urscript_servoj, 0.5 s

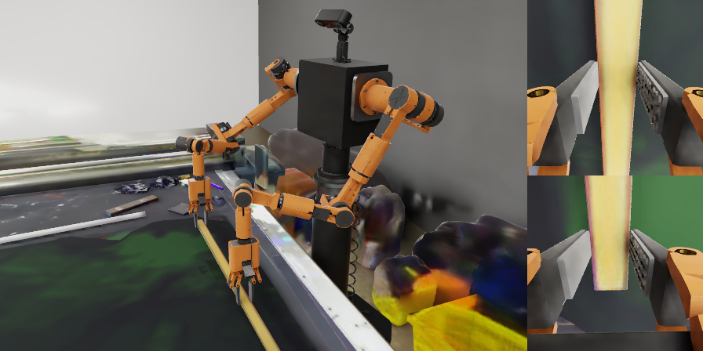R joints 140 -68 -130 -77 44 107 -51, 439 -285 74, 1 0 -100, 99 -13 1, 32. L joints -114 -100 114 -79 -1 105 -108, 513 260 74, 0 0 -100, 99 -14 0, 32. Torso joints 60. Base. Camera 1033 1326 899, -45 -82 -34, -88 48 0
servoj([2.4409, -1.1939, -2.2605, -1.3456, 0.7745, 1.8634, -0.8929]) # right
rq_move(142) # right
servoj([-1.9980, -1.7440, 1.9811, -1.3795, -0.0214, 1.8369, -1.8840]) # left
rq_move(142) # left
set_torso([0.060])
set_base([0.000, 0.000, 0.0000])

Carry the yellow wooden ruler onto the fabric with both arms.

servoj([2.4409, -1.1607, -2.2607, -1.2953, 0.7852, 1.8178, -0.9452]) # right
rq_move(255) # right
servoj([-2.0373, -1.7494, 2.0458, -1.2696, -0.0642, 1.7617, -1.9452]) # left
rq_move(255) # left
set_base([0.000, 0.000, 0.0001])
